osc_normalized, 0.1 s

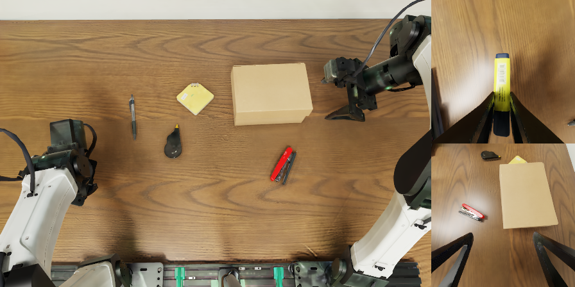R 395 -234 166, 1 61 -79, 100 -1 1, 90. L 212 369 76, 6 43 -90, 98 -20 -3, 24. Camera 66 34 789, 33 -1 -94, -1 -100 0

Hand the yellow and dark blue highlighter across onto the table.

[0.000, 0.000, 0.000, 0.000, 0.000, 0.000, -1.00, 0.011, -0.064, 0.054, -0.082, -0.013, -0.031, 1.00]
